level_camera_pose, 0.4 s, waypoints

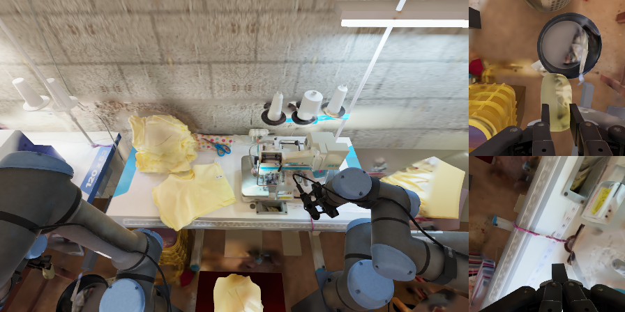R 302 767 399, 6 95 31, -43 -26 87, 0. L -733 968 235, 0 100 -1, -100 0 -8, 21. Camera 1725, 0 78 63, 100 0 0
R575692350506595531457474587000 L317742309500600499400500492021

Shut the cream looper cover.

R560710356511587548414484548000 L286758296499600499400499492000
